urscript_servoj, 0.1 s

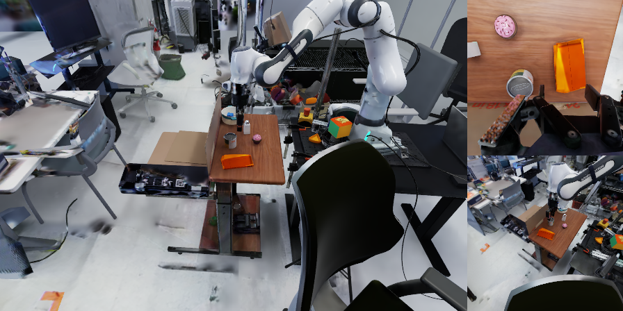R joints -2 27 16 -106 -4 133 9, 628 161 172, 1 9 -100, -11 99 9, 62. Camera 545 1175 827, 8 -77 -63, -99 -11 0
servoj([-0.0340, 0.4703, 0.2831, -1.8448, -0.0761, 2.3197, 0.1628])
rq_move(75)

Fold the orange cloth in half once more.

halt
